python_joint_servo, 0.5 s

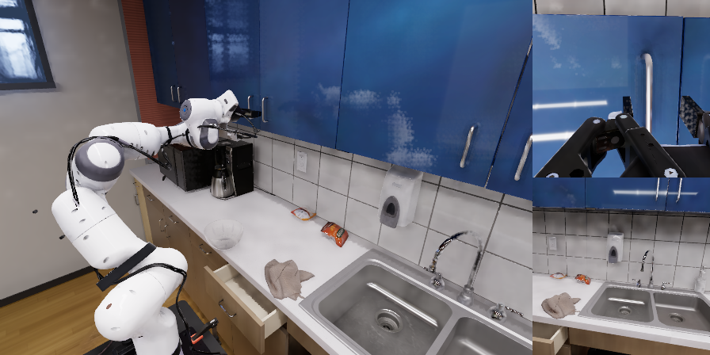R joints -60 -39 77 -109 34 179 2, 633 340 852, 98 12 -14, -12 99 0, 49. Camera -136 -599 1048, 62 69 -38, 75 -67 0
arm.servo_j([-1.055, -0.685, 1.338, -1.911, 0.602, 3.118, 0.026])
arm.gripper.move(0.049)

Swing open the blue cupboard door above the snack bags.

arm.servo_j([-1.146, -0.674, 1.408, -1.856, 0.597, 3.124, 0.030])
arm.gripper.move(0.040)
